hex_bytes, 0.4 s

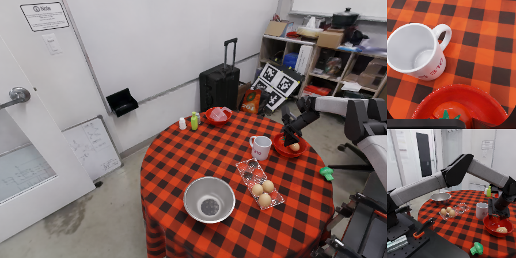R 438 677 711, -58 80 12, 31 8 95, 57. Camera 747, -3 63 78, 100 5 0

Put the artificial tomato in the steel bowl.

83D8107D97FB8057F5CAC
